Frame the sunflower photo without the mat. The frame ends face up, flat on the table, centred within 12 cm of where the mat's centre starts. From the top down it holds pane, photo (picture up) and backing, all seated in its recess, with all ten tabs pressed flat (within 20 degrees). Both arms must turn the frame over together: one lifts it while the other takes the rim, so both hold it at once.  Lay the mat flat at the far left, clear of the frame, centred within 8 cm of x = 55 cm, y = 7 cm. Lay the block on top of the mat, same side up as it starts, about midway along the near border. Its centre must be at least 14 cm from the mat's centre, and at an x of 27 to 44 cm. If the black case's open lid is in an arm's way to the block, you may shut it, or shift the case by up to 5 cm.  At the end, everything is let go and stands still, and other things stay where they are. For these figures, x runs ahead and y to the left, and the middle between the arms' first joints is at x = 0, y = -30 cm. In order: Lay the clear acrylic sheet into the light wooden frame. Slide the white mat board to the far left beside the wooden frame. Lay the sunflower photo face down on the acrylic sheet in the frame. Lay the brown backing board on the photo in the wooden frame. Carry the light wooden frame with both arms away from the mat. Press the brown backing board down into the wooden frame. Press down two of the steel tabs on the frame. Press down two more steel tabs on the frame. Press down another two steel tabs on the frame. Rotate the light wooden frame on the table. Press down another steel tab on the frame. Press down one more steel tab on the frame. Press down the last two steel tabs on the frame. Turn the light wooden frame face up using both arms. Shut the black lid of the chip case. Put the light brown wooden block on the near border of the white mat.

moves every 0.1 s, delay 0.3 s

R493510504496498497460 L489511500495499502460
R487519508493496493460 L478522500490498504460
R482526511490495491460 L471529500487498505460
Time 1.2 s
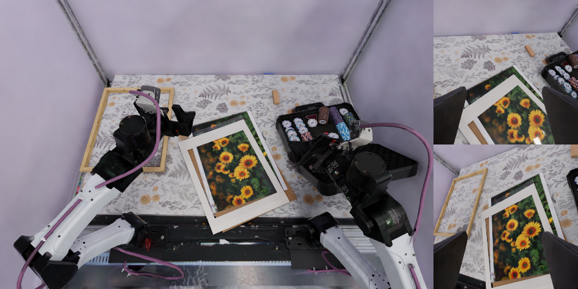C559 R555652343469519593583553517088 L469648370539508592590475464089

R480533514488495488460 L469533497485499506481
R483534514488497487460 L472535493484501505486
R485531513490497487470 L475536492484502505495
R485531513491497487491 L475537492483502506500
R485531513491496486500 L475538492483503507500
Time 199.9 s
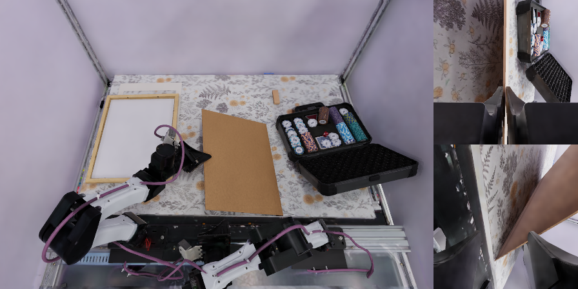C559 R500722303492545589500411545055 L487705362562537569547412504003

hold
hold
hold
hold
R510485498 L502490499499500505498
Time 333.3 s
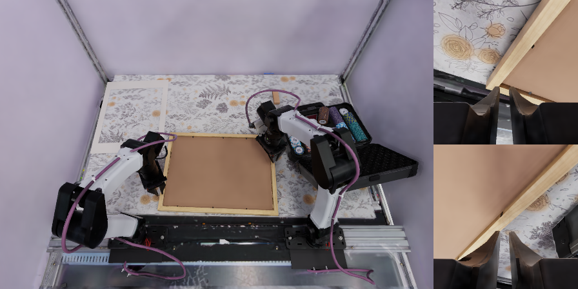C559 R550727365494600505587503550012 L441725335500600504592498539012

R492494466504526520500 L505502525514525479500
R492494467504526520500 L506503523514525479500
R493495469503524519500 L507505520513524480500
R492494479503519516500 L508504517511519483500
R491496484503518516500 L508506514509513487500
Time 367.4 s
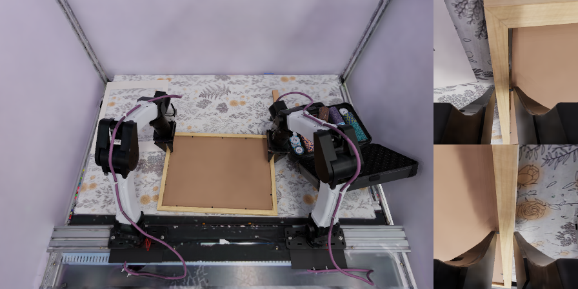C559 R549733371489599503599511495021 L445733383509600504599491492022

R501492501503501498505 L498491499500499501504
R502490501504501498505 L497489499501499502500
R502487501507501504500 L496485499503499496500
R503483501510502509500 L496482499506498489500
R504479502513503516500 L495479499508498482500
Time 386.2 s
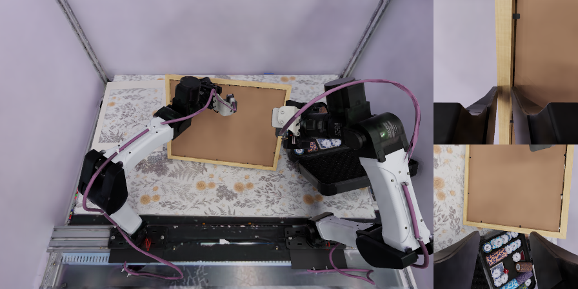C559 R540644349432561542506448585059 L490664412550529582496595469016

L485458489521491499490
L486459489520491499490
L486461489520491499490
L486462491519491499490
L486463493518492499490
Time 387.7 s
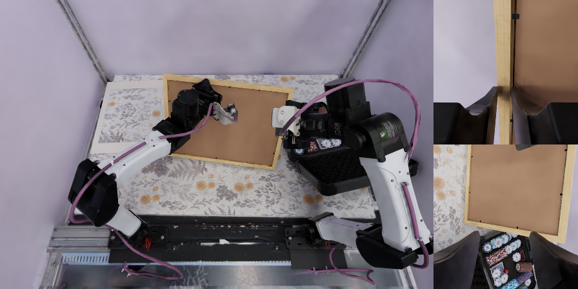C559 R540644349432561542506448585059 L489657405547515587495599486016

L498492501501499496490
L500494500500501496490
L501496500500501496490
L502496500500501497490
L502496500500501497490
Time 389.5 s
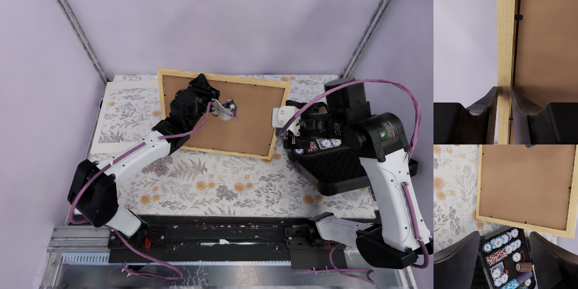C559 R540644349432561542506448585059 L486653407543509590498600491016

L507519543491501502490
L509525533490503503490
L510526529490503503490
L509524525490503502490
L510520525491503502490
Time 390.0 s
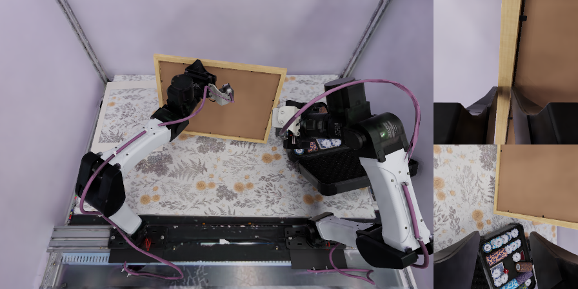C559 R540644349432561542506448585059 L484648419541507591500600492016

L508518521492503501490
L506519518493502501490
L506520516493502501490
L508521516492502502490
L508521516492502502490
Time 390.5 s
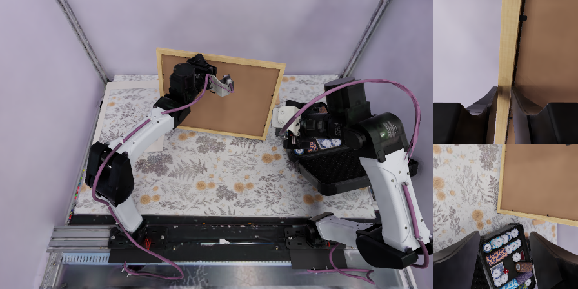C559 R540644349432561542506448585059 L484649426542511590499599489016

L507521513493502502490
L506521513493501501490
L506521513493501501490
L506520514493501501490
L506520511493501501490
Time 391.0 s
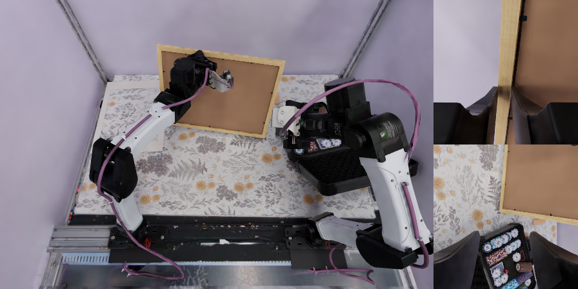C559 R540644349432561542506448585059 L484649429542512590499599487016

L506520508494501501490
L506520506494501501490
L506521505494502501490
L506520505494502501490
L506520505494502501490
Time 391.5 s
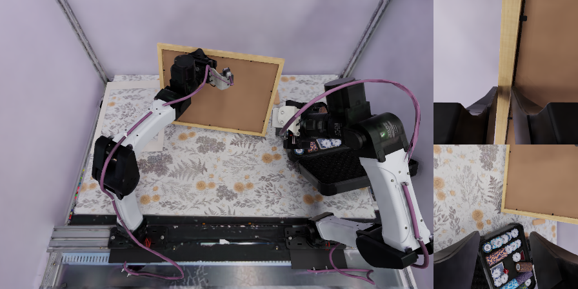C559 R540644349432561542506448585059 L484649431542513590499599486016

L505519505494501501490
L504515504496501501490
L502508501
L501505499
L501504499
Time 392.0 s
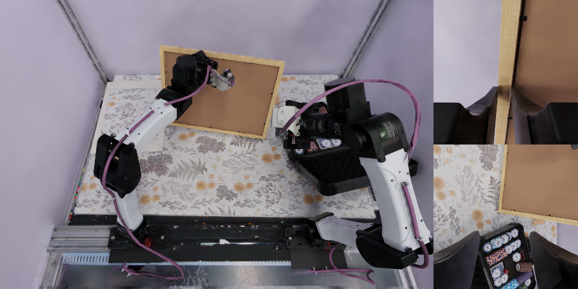C559 R540644349432561542506448585059 L485653433543516589500598482016

L501504499
L501504499
L501504499
L501504499
L500504499
L500504500
L500504500
L500504500
L500504500
L500504500
L500504500
L500504500
L500503500
L500503500
L500503500
L499503500
L499502500
hold
L495503494501499500490
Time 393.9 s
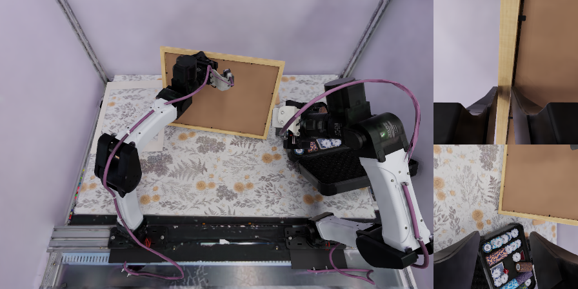C559 R540644349432561542506448585059 L485654433543517589499598482016

L489503488503499500490
L487502473507499499490
L487494459511500498490
L489494464508499498490
L490496464508498498490
L491497464509497498490
L489496457511497497490
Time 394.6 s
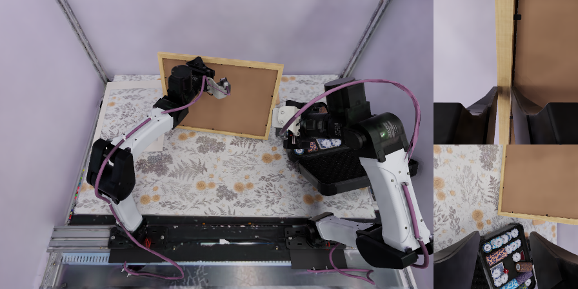C559 R540644349432561542506448585059 L482654424546509589499600490016

L488497452511497497490
L488499452511497497490
L488500451512497496490
L491500465509497497490
L491501466509497496490
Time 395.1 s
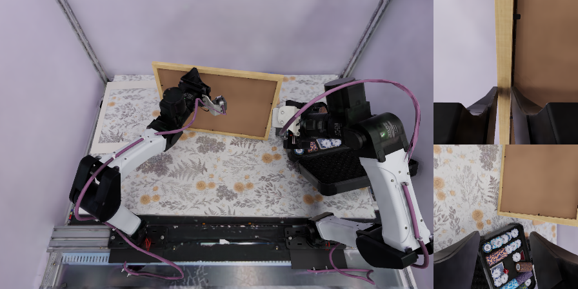C559 R540644349432561542506448585059 L480653409547497588501600503016

L490502464509497496490
L489504456511497496490
L489505456511497496490
L490505463510497496490
L491504470508497496490
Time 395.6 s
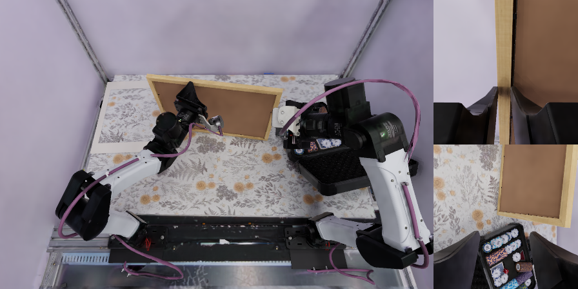C559 R540644349432561542506448585059 L477653394547484587503599517016

L491503476507497496490
L492503480505497496490
L492502483505497497490
L493502485504498497490
L493502486503498497490
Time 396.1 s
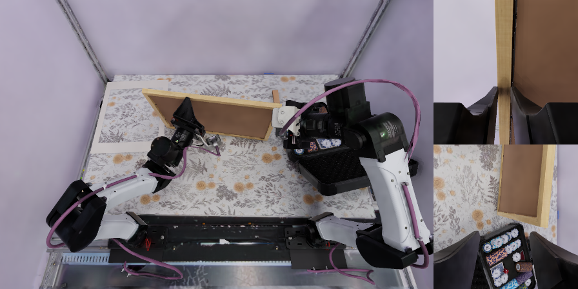C559 R540644349432561542506448585059 L476656383546474585504596527015

L493501486503498497490
L494500489502498497490
L494501490502498497490
L494501490502498497490
L494501491502498497490
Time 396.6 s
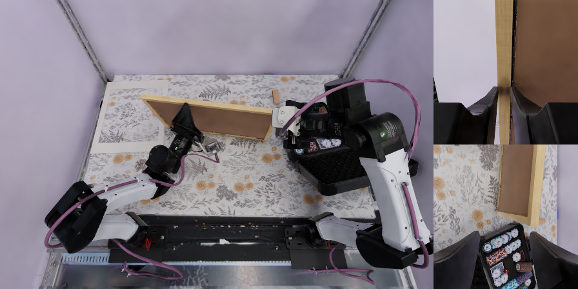C559 R540644349432561542506448585059 L475657379546471584505595530016

L495500493502498497490
L495499495501498497490
L495499495501498497490
L495499496501498497490
L495499496501498497490
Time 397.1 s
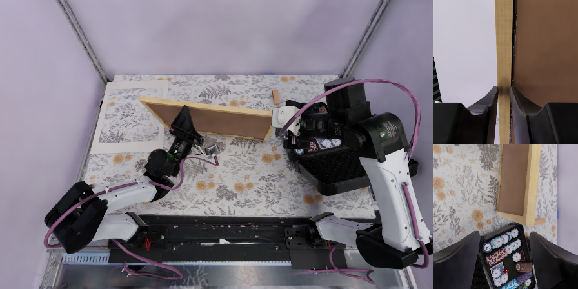C559 R540644349432561542506448585059 L475657378546469584505595532016

L496499497500498497490
L496498498500499497490
L496498499
L496498500
L497498500
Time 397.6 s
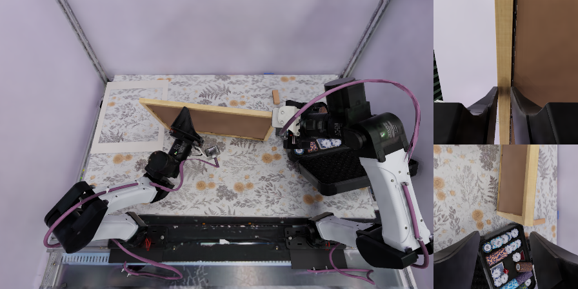C559 R540644349432561542506448585059 L474657377545469584505594533016

L497498500
L497498500
L498498500
L498498500
L499498500
L499498501
L499498500
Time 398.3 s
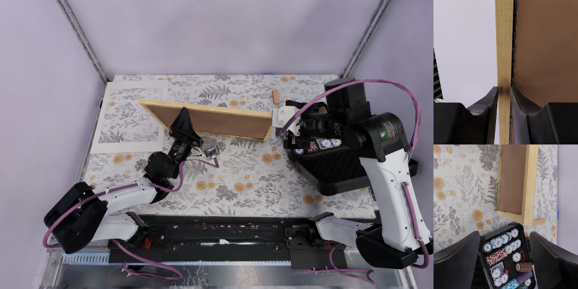C559 R540644349432561542506448585059 L474657376544468584506594533015

hold
hold
hold
hold
hold
hold
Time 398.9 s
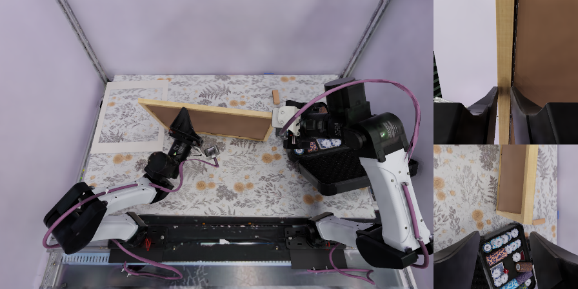C559 R540644349433561542506448585059 L474657376544468584507594532015

hold
R487501507499501500500
R474502515497502499500
R468502521497504499500
R463500528497506499500
R464501533497508499500
R466499530498508499500
R465495529500508500500
R464496528499509500500
R466497527499508500500
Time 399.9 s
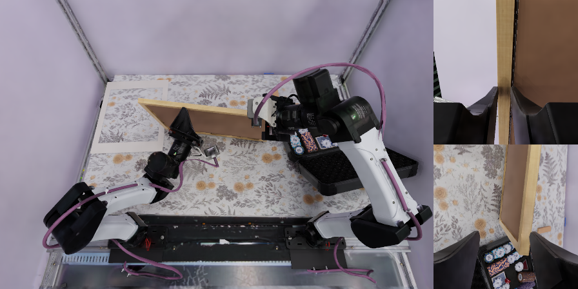C559 R526647357435566537504454589059 L473657376544468584507594532015

R464501528498508499500
R466503527498508499500
R471503522498507499500
R481512517495506499500
R491518513493505500500
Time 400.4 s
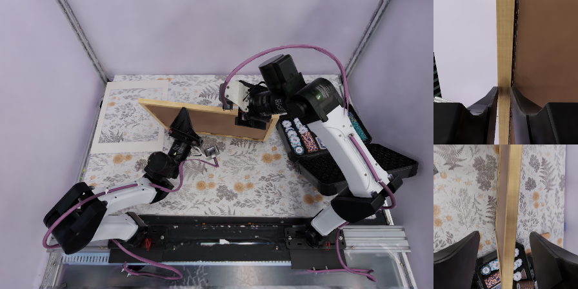C559 R512646367438568539509457590059 L473657376544468584507594532016

R496517509494504500500
R498516508495503500500
R497518507495501501500
R497516507495501501500
R496516507496501501500
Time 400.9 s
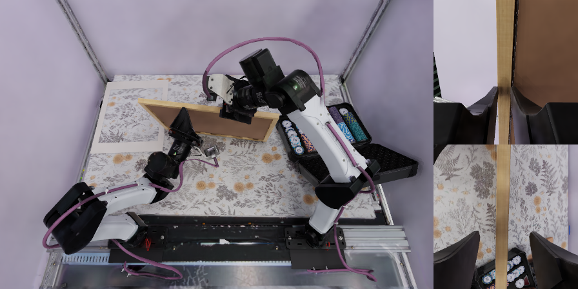C559 R507650371440570538512461591059 L473657376544468584507594532015

R495511506497500502500
R495513506497500502500
R497513506497500502500
R497513507497501502500
R497512506497500502500
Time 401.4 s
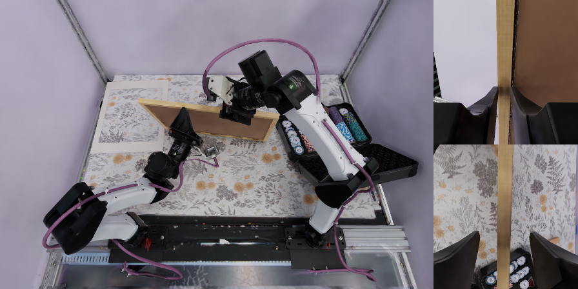C559 R507654372440572535512464593059 L473657376544468584507594532015

R496507505
R496505504
R496504503
R496504503499500501460
R497504503499500501460
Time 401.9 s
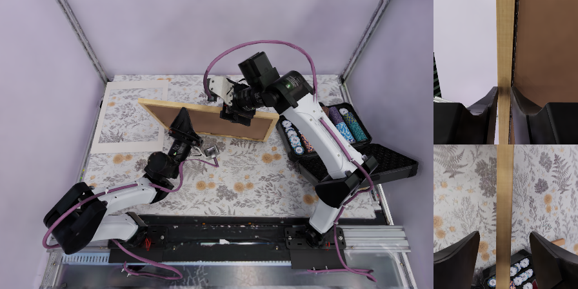C559 R507657373440573534512467594059 L473657376544468584507594532016

R497505503499501501460
R498505502499501501478
R499504502500501500483
R500503502500500499486
R501503501500500499486
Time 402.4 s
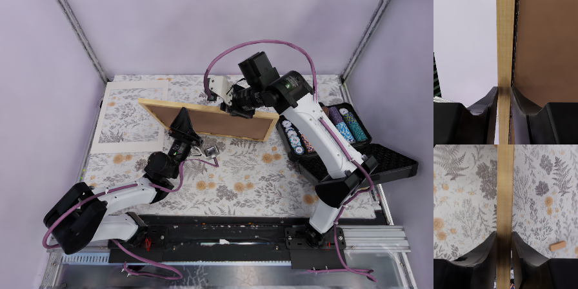C559 R506657373439572533513468594015 L473657376543468584507594532016

R501503501500500499486
R501503501
R501503501
R501503501
R501503501
R501503501
R501503501
R501503500
R501503501
R501503501 L502499500500500500521
R501503501 L501499500500500500521
R501503501 L501499500500500500520
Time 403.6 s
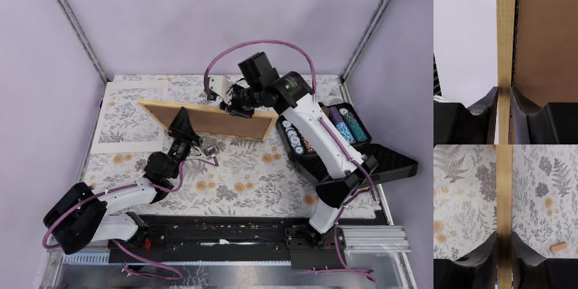C559 R506657374438571534513468594015 L473657377543468585507594532016

R501503500 L502508502498500503500
R501503500 L502509502498499504500
R501503500 L502509502498499504500
R501503500 L502509502498499504500
R501503500 L502509502498499504500
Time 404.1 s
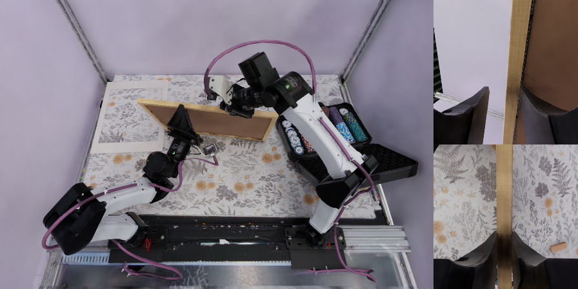C559 R506657374438571534514468594015 L473655376542465584510594534036

R501503500 L502508502498500503500
R501503500 L499511496498499503500
R501503500 L496513489498499503500
R501503500 L484517482498500503500
R501503500 L472521475498500503500
R501503500 L461522481495493502500
R501503500 L459529493491487503500
R501503500 L459538512484482506500
R501503500 L458548524479478508500
R501503500 L454551529477476509500
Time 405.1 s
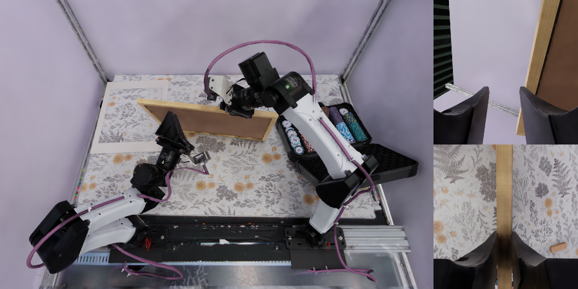C559 R506657374438571534513468594015 L463648366539455580516589543036

R501502500 L454549529477476507500
R501503500 L453545524477477505500
R501503500 L451541519479478502500
R501503500 L455536513481481500500
R501503500 L454534511482481498500
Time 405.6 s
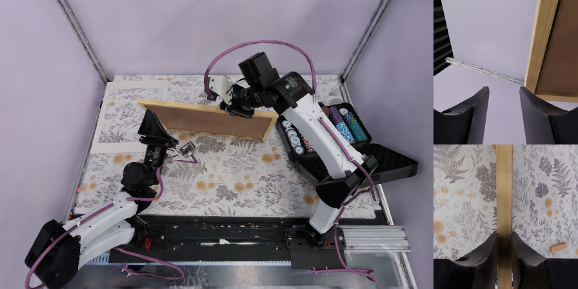C559 R506657374438571534513468594015 L446653371518464592503593536036

R501503500 L453536511481481498500
R501503500 L456536511481482497500
R501503500 L453536510481481497500
R501503500 L453536509482481496500
R501503500 L455535509482482496500
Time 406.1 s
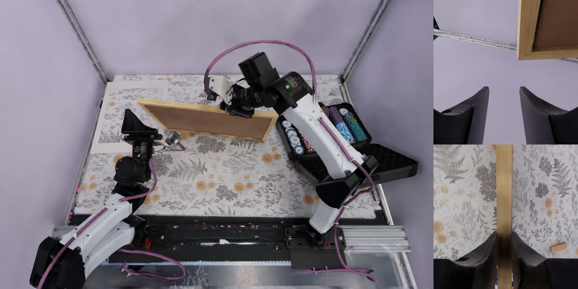C559 R506657374438571534513468594015 L428654373495471596499596529036

R502502493501500498490 L454536502482482494500
R502501486502500498490 L454536497482482492500
R504506473507500497490 L452538491481481490500
R507510464511500496490 L449538488482480489500
R511516457515499496490 L451538487482480489500
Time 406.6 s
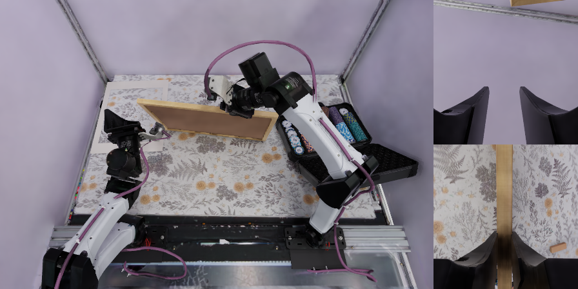C559 R506658373437570534513467593015 L412656374475479595498598521036

R514518457516500495490 L453540488482481489500
R514514467513501496490 L464540491482485490500
R516516470513501495490 L465538490483485489500
R515518465513499495490 L464535489485484489500
R514518464513497495490 L465534489486485489500
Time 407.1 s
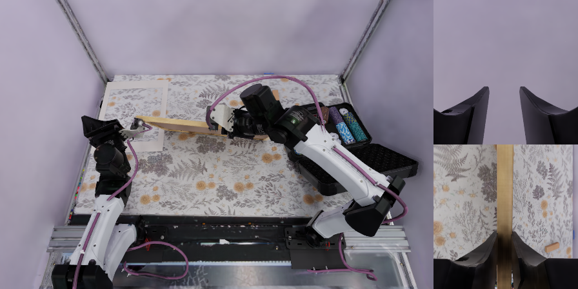C559 R507664360438564545512450586016 L396659368454490588504599514036

R515519463514497496490 L475533492487488491500
R515519467515498497490 L486533496488493493500
R514517471515499498490 L493533499488496494500
R513519472515500498490 L494531499489496494500
R511521474516501499490 L495530500489496495500
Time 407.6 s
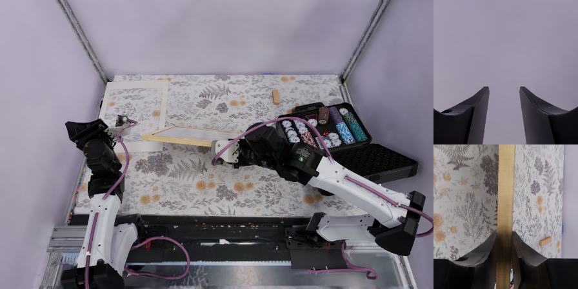C559 R511674347438558553506436577016 L386659365443495582508599511036

R509520477515501499490 L495530500490496495500
R508522478516502499490 L495525499491496496500
R505523479516503500490 L496521498493497497500
R504522481515503500490 L498515497495498498500
R504524482516503501490 L499509498497499499500
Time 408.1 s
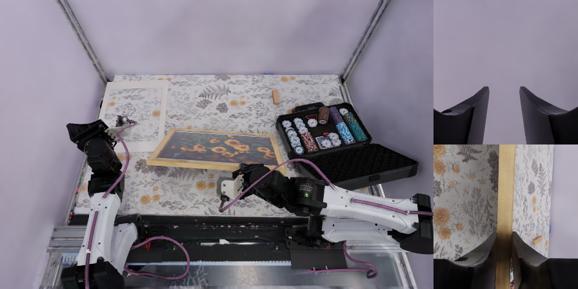C559 R513685336437549560501423564016 L386663365442501581511599506036

R503525482516503501490 L500505498
R502521485514503501490 L500502499
R501519487514504502490
R499515489513504503490
R500514491512503503490
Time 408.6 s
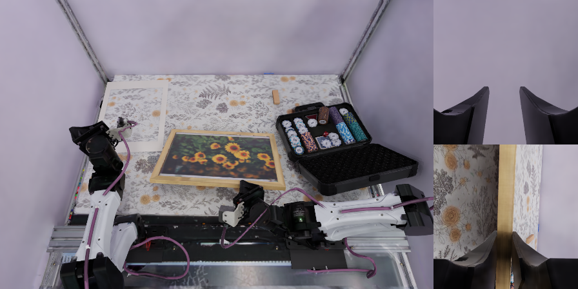C559 R514700328437538568499412548016 L385667365440507580513599501036

R500511493511503503490
R500507495509503503490
R500504495508503503490
R500501496507503503490
R500499497506503503490
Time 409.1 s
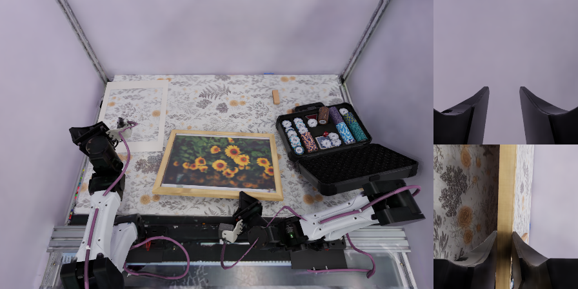C559 R513710324438529572498407536016 L385668365440507580513599501036

R500498498506503503490
R499497498506503503490
R499497498506503503490
R499497497505503504490
R499494498504503504490
